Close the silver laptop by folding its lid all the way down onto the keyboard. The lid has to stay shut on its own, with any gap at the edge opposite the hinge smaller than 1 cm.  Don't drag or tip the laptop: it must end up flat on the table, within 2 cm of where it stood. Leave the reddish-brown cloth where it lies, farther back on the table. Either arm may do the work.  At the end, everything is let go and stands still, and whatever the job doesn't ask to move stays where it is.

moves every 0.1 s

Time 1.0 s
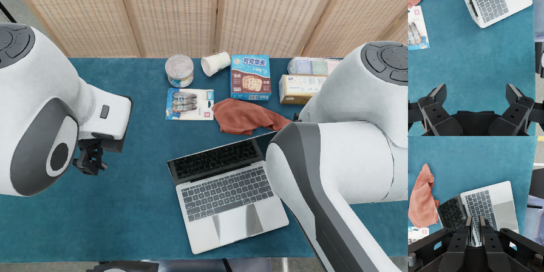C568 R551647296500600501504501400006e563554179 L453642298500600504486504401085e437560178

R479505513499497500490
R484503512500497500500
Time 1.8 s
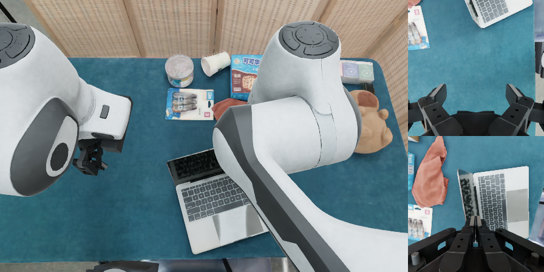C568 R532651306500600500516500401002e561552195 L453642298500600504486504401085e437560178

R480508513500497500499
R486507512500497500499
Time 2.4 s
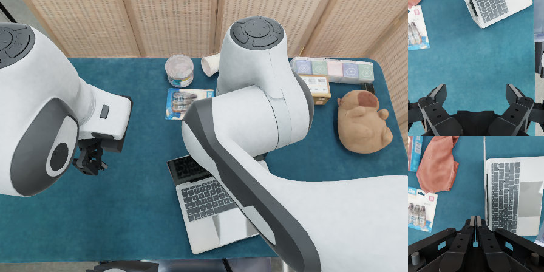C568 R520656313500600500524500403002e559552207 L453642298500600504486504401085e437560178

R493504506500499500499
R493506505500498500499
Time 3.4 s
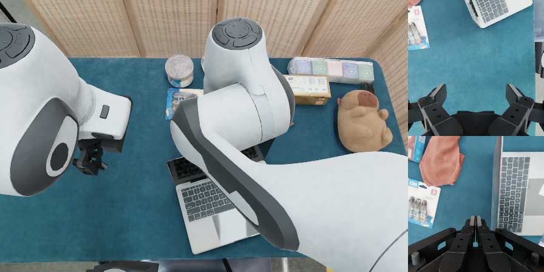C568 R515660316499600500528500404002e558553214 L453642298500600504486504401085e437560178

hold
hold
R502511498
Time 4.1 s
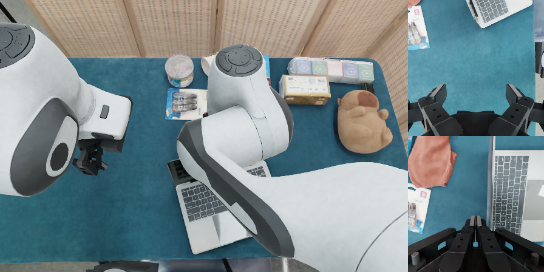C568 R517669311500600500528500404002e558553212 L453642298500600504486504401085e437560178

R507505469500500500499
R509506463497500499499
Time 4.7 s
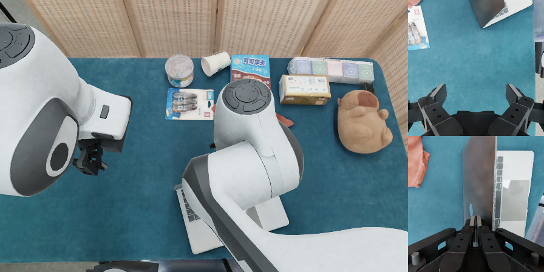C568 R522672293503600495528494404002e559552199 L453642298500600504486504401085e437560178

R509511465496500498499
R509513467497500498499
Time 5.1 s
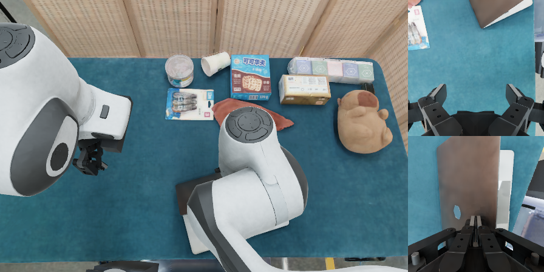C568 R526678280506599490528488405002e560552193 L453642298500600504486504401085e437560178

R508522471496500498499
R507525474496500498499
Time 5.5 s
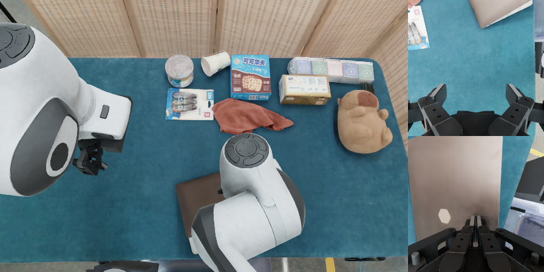C568 R529687270510598485527482405002e560552194 L453642298500600504486504401085e437560178

R504531481497501499499
R504532483496500499499
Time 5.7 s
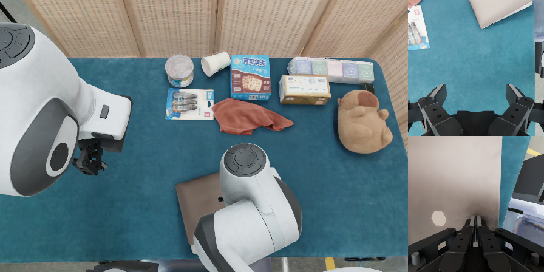C568 R530694266510598482527480406002e559552198 L453642298500600504486504401085e437560178

R503531487497500499499
R502526492498500498499
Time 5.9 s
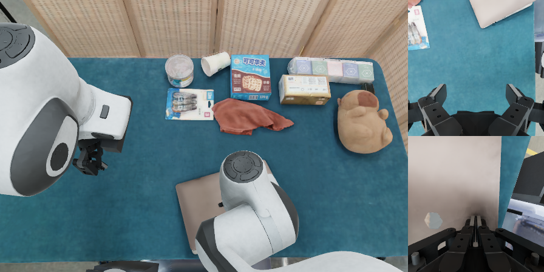C568 R530700263511597480527477406002e558552203 L453642298500600504486504401085e437560178

R501522495
R501515497499500499499
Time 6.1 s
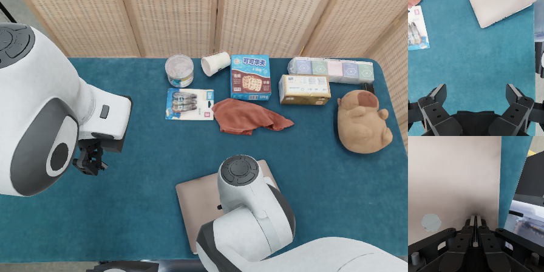C568 R531704262512597479527476407002e557552208 L453642298500600504486504401085e437560178

R501512498
R501511499
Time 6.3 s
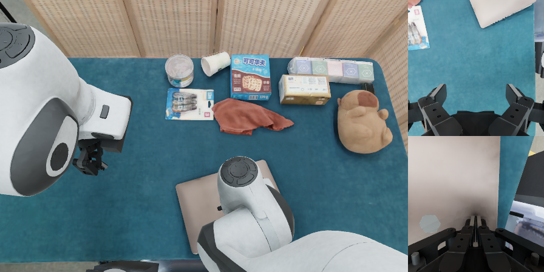C568 R531706262512597478527476407002e556553211 L453642298500600504486504401085e437560178

R500511499
R500510499
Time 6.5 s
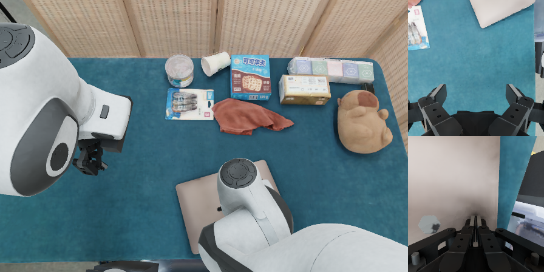C568 R531708261512597478527475407002e556553214 L453642298500600504486504401085e437560178

R500505500
R500505500
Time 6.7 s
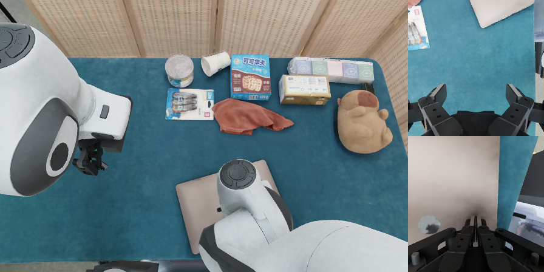C568 R531709261512597478527476407002e555553216 L453642298500600504486504401085e437560178

R501506500
R501506500
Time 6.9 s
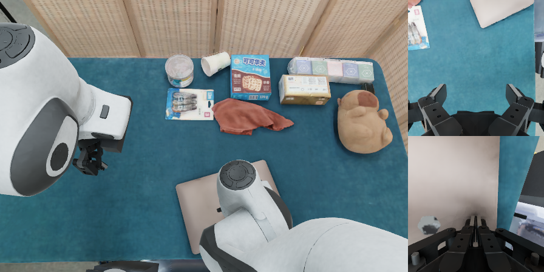C568 R531710261512597478527476407002e555554217 L453642298500600504486504401085e437560178

R501506500
R500504500
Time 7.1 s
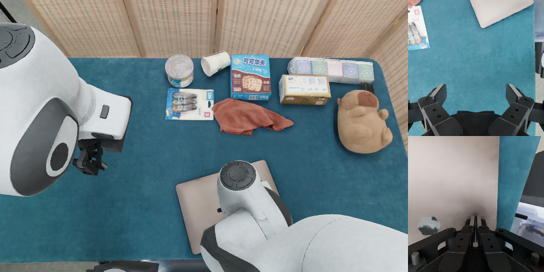C568 R531711261512597478527476407002e555554218 L453642298500600504486504401085e437560178

R500503500
hold
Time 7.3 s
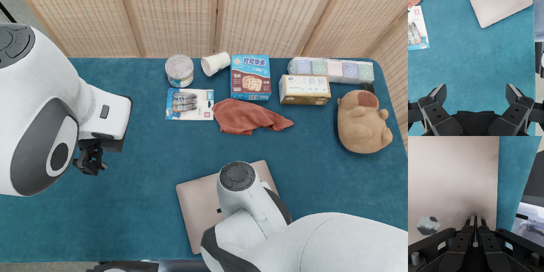C568 R531712261512597478527476407002e555554219 L453642298500600504486504401085e437560178

hold
hold
R501480501
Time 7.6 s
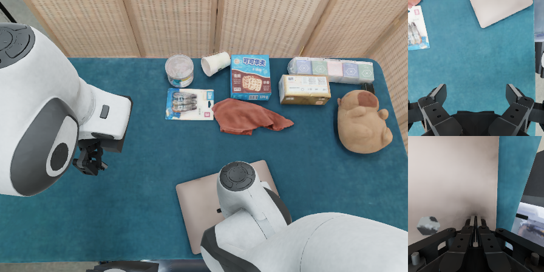C568 R531711261512597478527476407002e555554217 L453642298500600504486504401085e437560178

R500460501
R499441499500500500540
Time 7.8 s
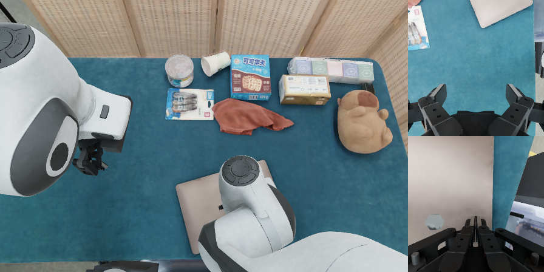C568 R531701262513597479526476406003e557552206 L453642298500600504486504401085e437560178

R498439496500500500540
R499442496499500501540
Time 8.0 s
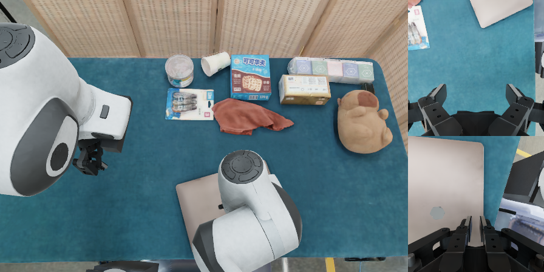C568 R531689262513597480526477406018e560552190 L453642298500600504486504401085e437560178

R500441499499500501540
R499448498499500501540
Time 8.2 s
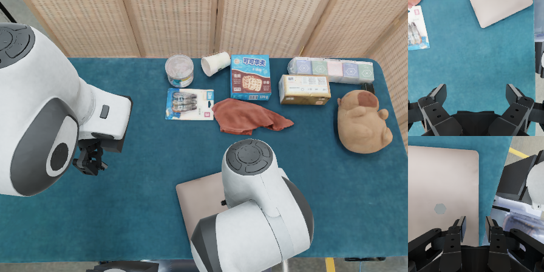C568 R531677262513597479526477406034e563554180 L453642298500600504486504401085e437560178

R499457498499500500540
R499480498499500500540
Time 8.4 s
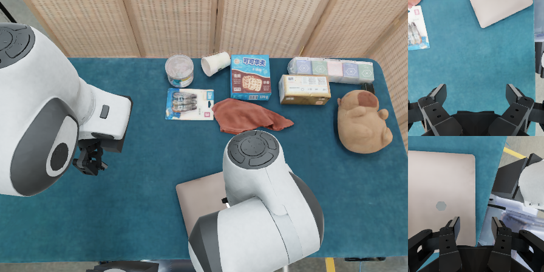C568 R531670262513597479526476406051e564556175 L453642298500600504486504401085e437560178

R499494499499499500539
R500503498499499500530
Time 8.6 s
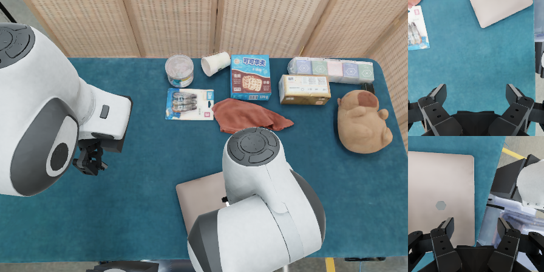C568 R531669261513597478526476407068e564556175 L453642298500600504486504401085e437560178

R499502499500500501522
R499500500500500501513
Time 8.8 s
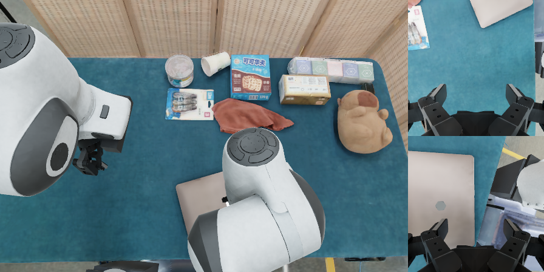C568 R531669261513597479526476407083e564556175 L453642298500600504486504401085e437560178

R499500499500500501505
hold
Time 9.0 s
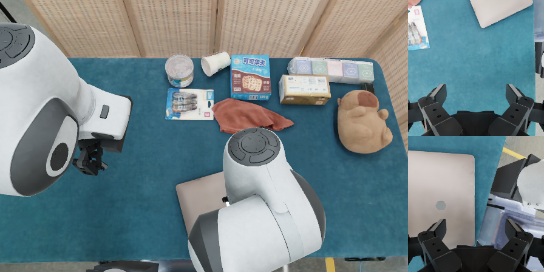C568 R531669261513597479526476407085e564556175 L453642298500600504486504401085e437560178

hold
hold
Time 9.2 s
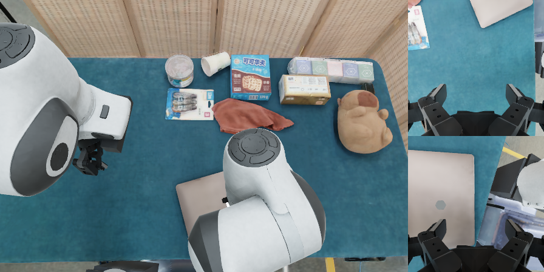C568 R531669261512597479526476407085e564556175 L453642298500600504486504401085e437560178

hold
hold
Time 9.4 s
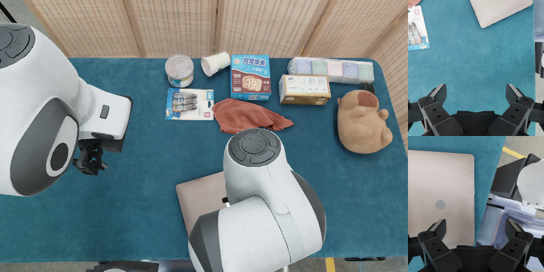C568 R531669261512597478526476407085e564556175 L453642298500600504486504401085e437560178

hold
hold
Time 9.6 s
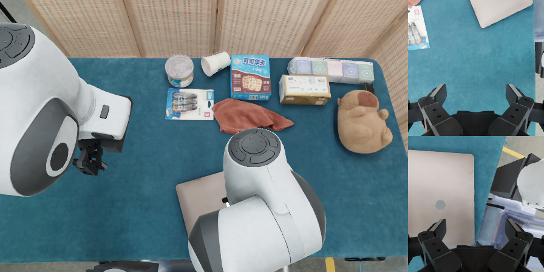C568 R531669261512597478526476407085e564556175 L453642298500600504486504401085e437560178

hold
hold
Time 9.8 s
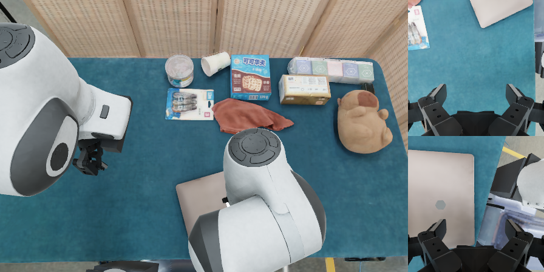C568 R531669261512597478526476407085e564556175 L453642298500600504486504401085e437560178

hold
hold
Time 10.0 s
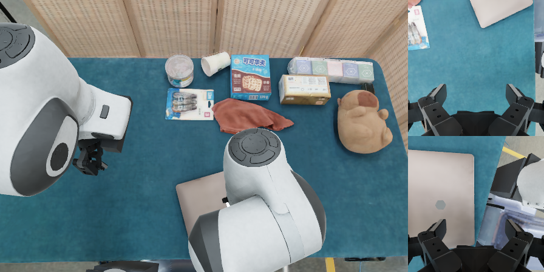C568 R531669261512597478526476407085e564556175 L453642298500600504486504401085e437560178

hold
hold
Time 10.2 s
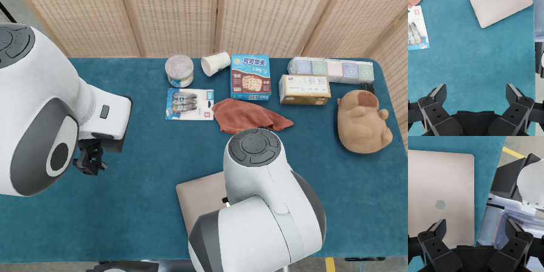C568 R531669261512597478526476407085e564556175 L453642298500600504486504401085e437560178

done
